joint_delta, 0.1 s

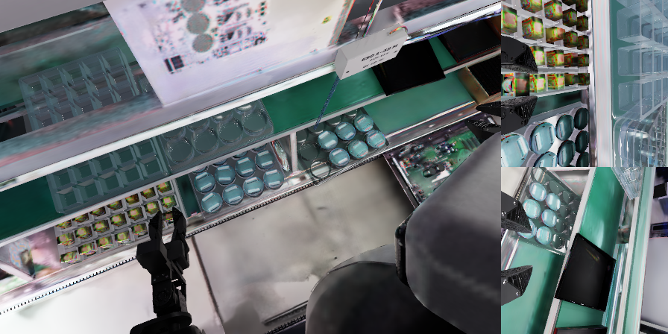R joints 47 -13 -67 -147 -26 46 61, 256 -426 257, 76 30 -58, 38 -93 1, 44. L joints 46 21 18 -133 26 25 -4, 352 332 90, 86 -9 -50, -11 -99 0, 30. Camera 163 171 852, 28 -11 -95, -38 -93 0

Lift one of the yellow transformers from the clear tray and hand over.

R500500500500500500500499 L498507489516499485503488
